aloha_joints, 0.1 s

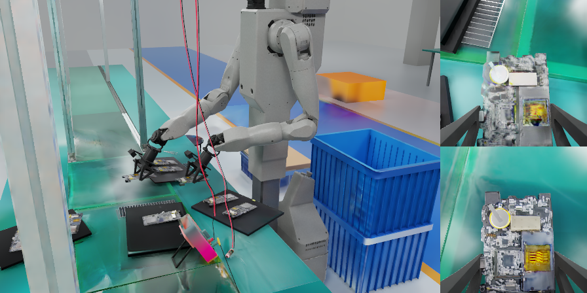R joints -28 2 32 50 -32 -38 -23, 720 24 91, 56 7 -82, 13 -99 0, 71. L joints -12 8 -18 -96 28 34 -32, 491 139 87, 66 8 -75, 13 -99 1, 71. Torso joints -135. Base. Camera 1025 1828 895, -35 -87 -34, -93 38 0
[-0.215, 0.138, -0.319, -1.670, 0.481, 0.597, -0.564, 0.79, -0.488, 0.040, 0.557, 0.865, -0.566, -0.656, -0.409, 0.79, -0.135, 0.000, 0.000, 0.000]

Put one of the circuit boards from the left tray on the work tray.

[-0.215, 0.138, -0.319, -1.670, 0.481, 0.597, -0.564, 0.71, -0.488, 0.040, 0.556, 0.865, -0.566, -0.656, -0.409, 0.72, -0.135, 0.003, -0.009, 0.000]
